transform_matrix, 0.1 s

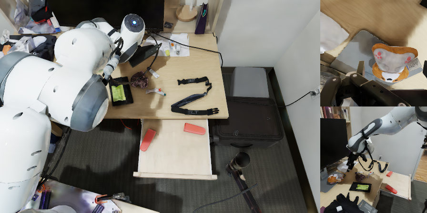R 783 11 123, 33 31 -89, -79 61 -8, 87. Camera 136 -326 928, 43 11 -89, 25 -97 0
matrix: -0.513 -0.791 0.333 0.783 -0.732 0.606 0.312 0.011 -0.449 -0.084 -0.890 0.123; gripper: 0.087

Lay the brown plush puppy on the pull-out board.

matrix: -0.529 -0.775 0.346 0.789 -0.735 0.622 0.269 0.039 -0.423 -0.112 -0.899 0.131; gripper: 0.088
